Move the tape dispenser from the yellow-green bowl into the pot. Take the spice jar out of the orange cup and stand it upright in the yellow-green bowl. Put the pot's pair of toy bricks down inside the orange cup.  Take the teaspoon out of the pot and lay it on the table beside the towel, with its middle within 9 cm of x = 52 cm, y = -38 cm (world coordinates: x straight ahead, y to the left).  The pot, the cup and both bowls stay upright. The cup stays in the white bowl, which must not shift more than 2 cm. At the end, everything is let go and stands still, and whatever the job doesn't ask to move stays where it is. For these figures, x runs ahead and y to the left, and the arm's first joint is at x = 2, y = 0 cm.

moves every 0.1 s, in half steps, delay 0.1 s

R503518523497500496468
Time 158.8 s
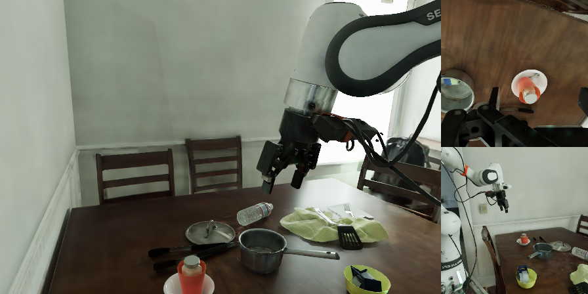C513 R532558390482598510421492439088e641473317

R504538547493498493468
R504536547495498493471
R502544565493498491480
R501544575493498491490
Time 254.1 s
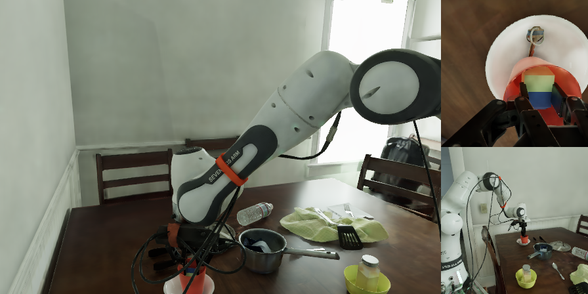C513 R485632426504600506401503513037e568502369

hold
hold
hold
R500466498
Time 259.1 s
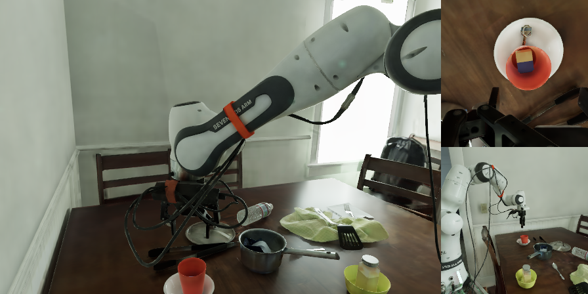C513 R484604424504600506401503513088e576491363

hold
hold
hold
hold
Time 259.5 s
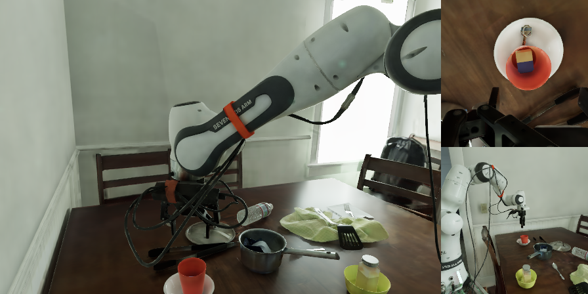C513 R484604424504600506401503513088e576491363

done
